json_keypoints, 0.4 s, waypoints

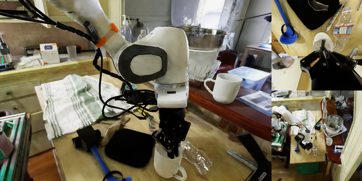R 540 -341 94, 1 -25 -97, 99 14 -3, 13. Camera 285 -588 467, 40 79 -46, 90 -43 4
{"arm": {"points": [538.8, -311.2, 210.1, 523.4, -343.2, 94.3, 556.5, -338.5, 93.4]}}

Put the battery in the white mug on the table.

{"arm": {"points": [533.9, -312.3, 193.2, 528.2, -344.2, 77.2, 548.1, -341.4, 77.2]}}
